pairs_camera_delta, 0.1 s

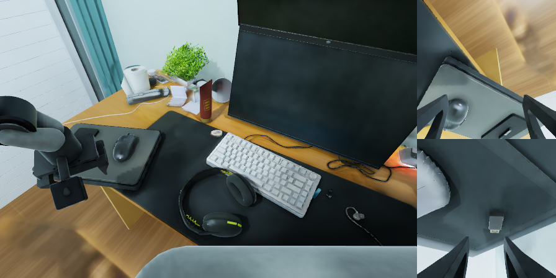R 760 -72 250, 42 64 64, -9 -67 73, 35. L -271 83 454, -5 63 78, -89 32 -32, 76. Base. Camera 533, 0 -72 -70

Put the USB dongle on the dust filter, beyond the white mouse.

R: position x=-4 y=-17 z=-19 rotation rx=+1.4 ry=+1.3 rz=-1.7 grip=+1 | L: position x=+0 y=+0 z=+0 rotation rx=+0.1 ry=+0.0 rz=+0.0 grip=-1 | base forward=+0 left=+0 turn_left=+0.0
